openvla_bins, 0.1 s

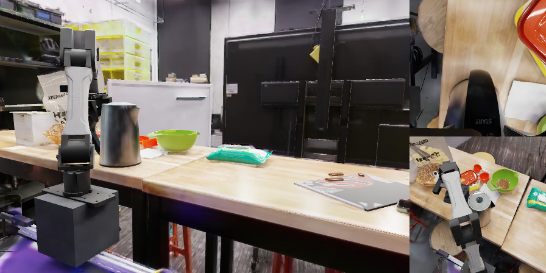R -383 -72 1050, 2 98 20, 30 -20 93, 69. Camera 252, 2 -99 -14

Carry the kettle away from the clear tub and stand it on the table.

128 128 128 128 128 129 102
